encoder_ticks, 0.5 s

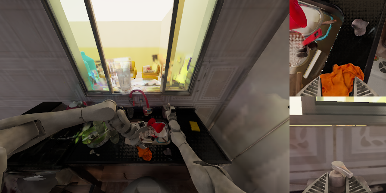R joints -39 4 2 -58 -4 14 -8, 770 -245 144, 98 -12 -13, -12 -99 1, 27. L joints -2 58 72 -136 -79 70 14, 367 38 135, 14 -35 -92, -93 -36 0, 52. Base. Camera 60 26 743, 84 0 -55, 0 -100 0
1607,2096,2067,1392,2003,2203,1959,27,2020,2712,2864,503,1150,2850,2204,52,0,0,2048

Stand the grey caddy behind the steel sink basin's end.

1619,2094,2067,1425,2003,2224,1958,16,2020,2712,2864,503,1150,2850,2204,52,0,0,2048
